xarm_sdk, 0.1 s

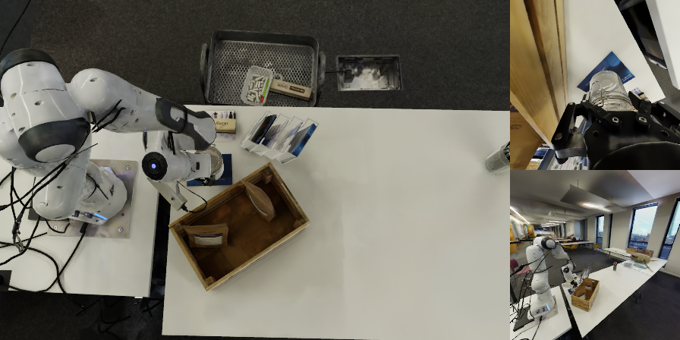R 307 98 74, 23 25 -94, -73 68 0, 85. Camera 485 -289 1517, -1 26 -97, 100 4 0
arm.set_servo_cartesian([306.8, 97.6, 73.8, 179.9, 20.1, -133.0])
arm.set_gripper_position(826)

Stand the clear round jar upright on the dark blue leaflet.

arm.set_servo_cartesian([306.4, 97.4, 73.6, 179.9, 20.1, -133.1])
arm.set_gripper_position(706)
